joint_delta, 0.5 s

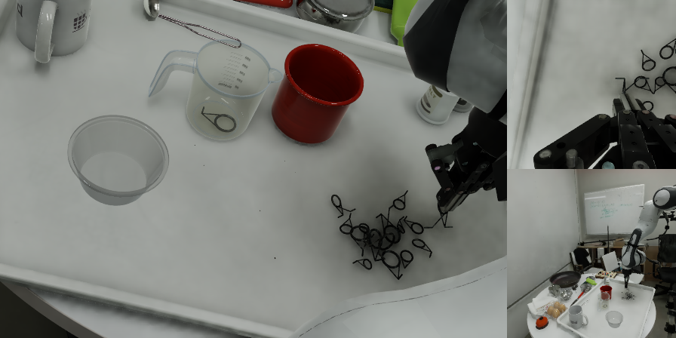R joints -12 34 -2 -132 7 168 -39, 495 -136 49, 2 0 -100, -34 94 0, 2. Camera -93 177 705, 64 -11 -76, 14 -95 26

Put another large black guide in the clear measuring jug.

R572407472451488441561498
